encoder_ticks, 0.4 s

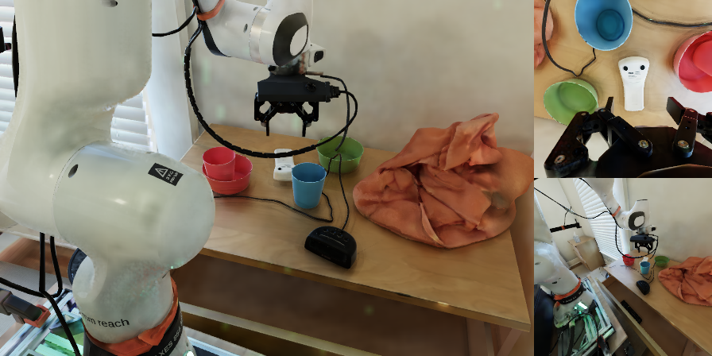R joints -1 15 0 -128 4 149 -25, 570 -2 119, 9 2 -100, -35 94 -1, 80. Camera -248 -289 630, 74 31 -60, 38 -93 0
2041,2217,2050,591,2098,3745,1765,80

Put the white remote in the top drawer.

2052,2267,2045,634,2076,3739,1766,80
